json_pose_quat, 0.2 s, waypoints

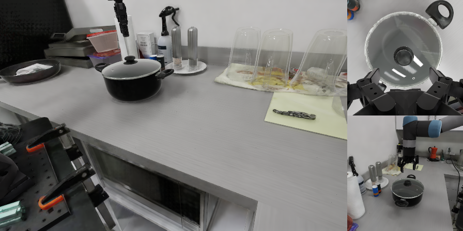R 575 65 244, 0 0 -100, -68 -73 0, 85. Camera 4 -466 352, 72 43 -54, 48 -88 -7
{"arm": {"position": [0.575, 0.065, 0.244], "rotation": [0.001, -0.930, 0.368, 0.001], "gripper": 0.085}}

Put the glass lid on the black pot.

{"arm": {"position": [0.576, 0.064, 0.245]}}
